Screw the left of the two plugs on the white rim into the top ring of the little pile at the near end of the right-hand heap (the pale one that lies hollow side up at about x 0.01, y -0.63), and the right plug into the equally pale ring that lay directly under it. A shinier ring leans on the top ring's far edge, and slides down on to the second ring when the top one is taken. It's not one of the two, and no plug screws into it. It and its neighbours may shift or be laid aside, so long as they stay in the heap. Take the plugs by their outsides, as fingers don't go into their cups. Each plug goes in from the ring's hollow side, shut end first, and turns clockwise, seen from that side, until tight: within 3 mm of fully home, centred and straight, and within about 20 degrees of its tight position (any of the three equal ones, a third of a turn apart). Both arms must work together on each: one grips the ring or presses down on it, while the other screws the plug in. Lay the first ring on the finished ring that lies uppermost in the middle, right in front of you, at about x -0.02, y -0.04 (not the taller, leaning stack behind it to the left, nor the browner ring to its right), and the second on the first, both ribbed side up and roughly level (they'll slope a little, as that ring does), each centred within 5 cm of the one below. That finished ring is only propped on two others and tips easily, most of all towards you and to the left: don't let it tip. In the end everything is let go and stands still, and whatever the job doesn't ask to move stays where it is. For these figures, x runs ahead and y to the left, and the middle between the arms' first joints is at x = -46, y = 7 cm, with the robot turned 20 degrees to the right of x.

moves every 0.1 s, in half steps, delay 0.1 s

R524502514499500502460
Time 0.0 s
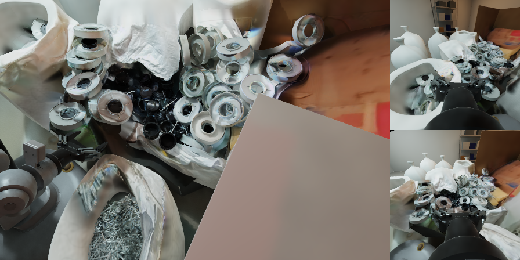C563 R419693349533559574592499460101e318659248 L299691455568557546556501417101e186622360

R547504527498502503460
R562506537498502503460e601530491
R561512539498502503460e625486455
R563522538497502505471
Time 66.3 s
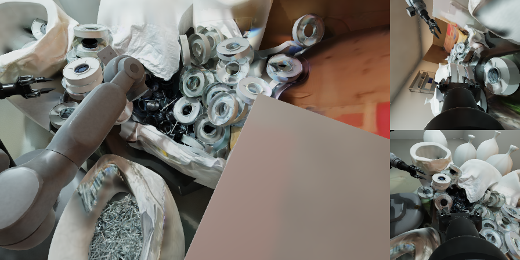C563 R443685397481581555581482555082e428609272 L354720423592523532488594467043e211654415

done
